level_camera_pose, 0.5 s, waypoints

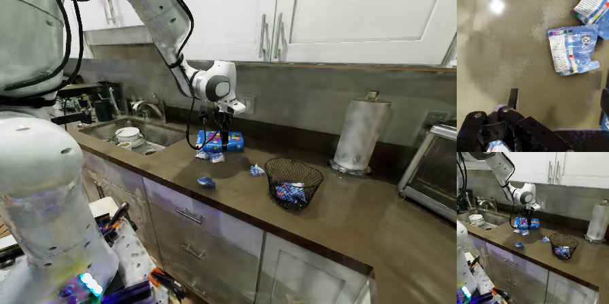R -18 350 771, -1 100 10, -10 -10 99, 87. Camera 448, 1 45 89, 100 -1 0
R496587443499600510490490599087

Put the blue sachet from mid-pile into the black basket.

R487591451499600509488491599088
